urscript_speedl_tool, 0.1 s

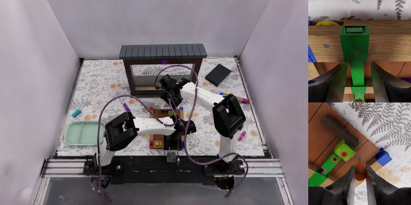R 88 872 496, -13 95 28, 72 -10 68, 15. L 73 926 327, -1 100 -3, -100 -1 1, 35. Camera 949, -2 86 51, 100 2 0

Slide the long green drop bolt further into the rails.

speedl(in_tool([0.000, 0.000, 0.000, 0.00, 0.00, 0.00]), a=5) # right
rq_move(255) # right
speedl(in_tool([0.000, -0.004, -0.002, -0.01, -0.03, 0.03]), a=5) # left
rq_move(157) # left
